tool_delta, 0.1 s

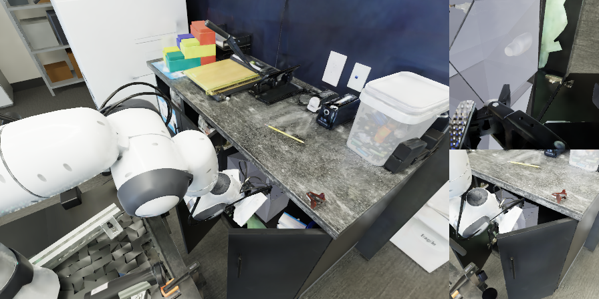R 75 835 588, 28 86 42, -68 49 -55, 89. Camera 984, 0 67 74, 100 0 0

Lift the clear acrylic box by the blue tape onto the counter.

R504491503503499500499
